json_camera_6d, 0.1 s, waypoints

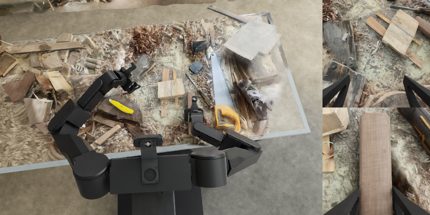R 176 29 1322, 0 -15 99, 100 0 0, 47. L -144 -141 1223, 55 -4 84, 59 72 -36, 85. Camera 1292, -1 -29 -96
{"right": {"position": [0.176, 0.029, 1.322], "rotation": [0.004, -0.988, -0.154, 1.000, 0.004, -0.002], "gripper": 0.047}, "left": {"position": [-0.144, -0.141, 1.223], "rotation": [0.593, -0.689, -0.417, 0.591, 0.724, -0.355], "gripper": 0.085}}

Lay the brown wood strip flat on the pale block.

{"right": {"position": [0.175, 0.023, 1.297], "rotation": [0.000, -0.988, -0.154, 1.000, 0.001, -0.005], "gripper": 0.003}, "left": {"position": [-0.144, -0.140, 1.223], "rotation": [0.596, -0.689, -0.412, 0.590, 0.724, -0.358], "gripper": 0.084}}
